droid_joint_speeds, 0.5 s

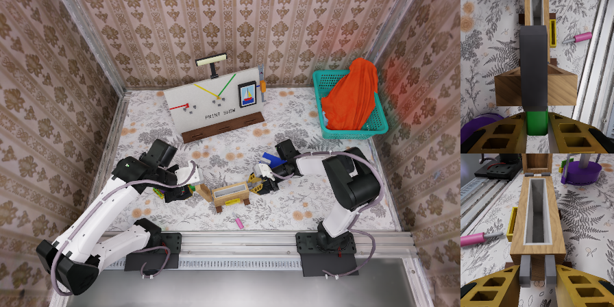R joints 23 99 39 -13 -64 -70, 195 -53 64, -25 87 -42, 96 27 -1, 26. L joints -33 54 55 -69 20 41, 138 159 182, 12 -46 -88, -96 -27 1, 14. Camera -165 4 949, 49 2 -87, 0 -100 -3

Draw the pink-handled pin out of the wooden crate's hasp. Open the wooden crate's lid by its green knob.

[0.00, 0.00, 0.00, 0.00, 0.00, 0.00, 0.77, -0.01, 0.00, 0.00, 0.00, 0.00, 0.00, 0.86]
